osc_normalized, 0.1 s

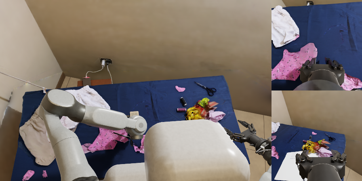R 294 -444 187, 75 33 -58, 37 -93 -4, 89. L 360 64 52, 30 9 -95, 4 -100 -8, 38. Camera -8 54 1264, 44 -2 -90, -7 -100 -1

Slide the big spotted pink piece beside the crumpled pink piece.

[0.000, 0.000, 0.000, 0.000, 0.000, 0.000, -1.00, 0.021, 0.022, -0.016, 0.000, 0.005, 0.010, 0.16]
